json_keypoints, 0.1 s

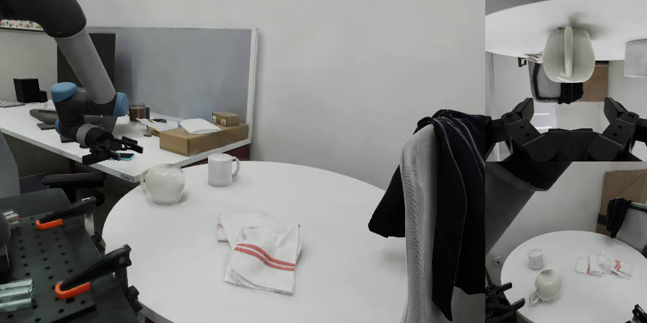R 399 405 120, 41 -90 -15, 91 42 -2, 85. Camera 78 -531 429, 60 73 -32, 78 -62 5
{"arm": {"points": [349.7, 512.5, 138.4, 352.0, 382.8, 120.8, 447.0, 426.9, 119.2]}}

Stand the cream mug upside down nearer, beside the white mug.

{"done": true}
